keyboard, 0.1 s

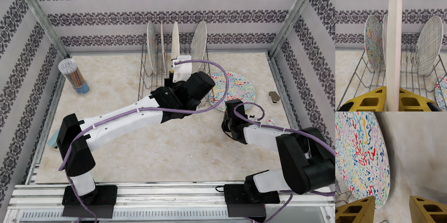R 266 808 439, 12 73 68, -12 69 -72, 33. L 24 547 466, -11 31 94, 99 5 10, 4. Camera 849, -1 87 50, 100 1 0

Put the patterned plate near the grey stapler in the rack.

R> d1 f2 w6 q1 L> f2 w10 x4
